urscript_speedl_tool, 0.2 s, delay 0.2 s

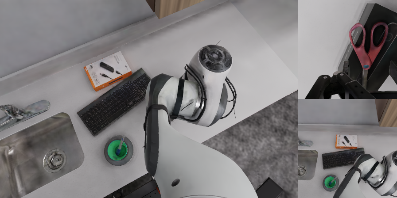R 148 650 235, 3 99 11, -93 -1 35, 64. Camera 776, 0 95 32, 100 0 0

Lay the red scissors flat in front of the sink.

speedl(in_tool([-0.001, -0.002, 0.051, 0.00, 0.00, 0.00]), a=5)
rq_move(55)
